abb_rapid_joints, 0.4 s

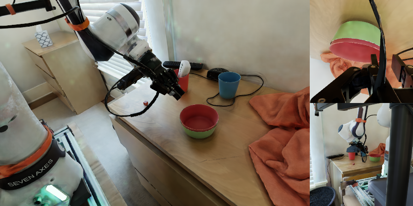R joints 15 12 3 -146 -71 126 142, 431 -23 92, 21 -73 -65, 91 39 -15, 27. Camera 115 -388 442, 40 68 -61, 78 -60 -16
MoveAbsJ [15.4,12.0,2.9,-145.5,-71.3,125.5,141.8], vmax, fine, tool0;
g_MoveTo 27.1;

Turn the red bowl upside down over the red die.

MoveAbsJ [16.9,19.4,0.8,-140.5,-78.7,117.8,145.6], vmax, fine, tool0;
g_MoveTo 26.6;
